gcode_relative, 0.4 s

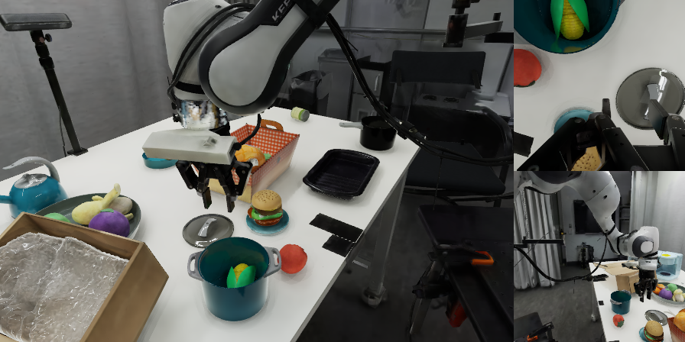R 625 -100 106, -3 -4 -100, 99 -16 -3, 43. Camera 482 397 459, 12 -87 -48, -99 -13 -2

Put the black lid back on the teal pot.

G91 G1 X12.3 Y-21.3 Z-13.1 A0.1 B0.0 C-0.2 S42.5
